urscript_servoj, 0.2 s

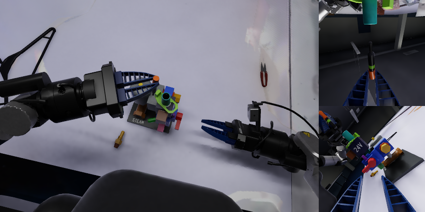R joints -33 -61 52 -72 7 -74 10, 345 -115 125, 8 100 4, 70 -3 -71, 39. L joints -9 66 -2 -139 120 20 -43, 345 48 352, 43 -90 5, 90 43 -1, 12. Camera 127 -17 776, 36 8 -93, 22 -98 0
servoj([-0.5825, -1.0611, 0.9135, -1.2519, 0.1250, -1.2871, 0.1743]) # right
rq_move(157) # right
servoj([-0.1618, 1.1470, -0.0338, -2.4213, 2.1013, 0.3574, -0.7490]) # left
rq_move(224) # left

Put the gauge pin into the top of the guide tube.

rq_move(155) # right
servoj([-0.1835, 1.0577, -0.1032, -2.3985, 2.0724, 0.3508, -0.6835]) # left
rq_move(255) # left
